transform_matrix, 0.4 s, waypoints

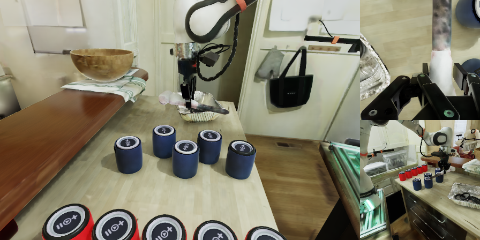R 638 -17 163, -11 -2 -99, -17 99 0, 36. Camera 372 624 440, 38 -80 -45, -89 -45 4
matrix: -0.979 -0.171 -0.110 0.638 -0.169 0.985 -0.023 -0.017 0.112 -0.004 -0.994 0.163; gripper: 0.036

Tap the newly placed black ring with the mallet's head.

matrix: -0.978 -0.183 -0.099 0.656 -0.183 0.983 -0.014 -0.021 0.100 0.004 -0.995 0.075; gripper: 0.000
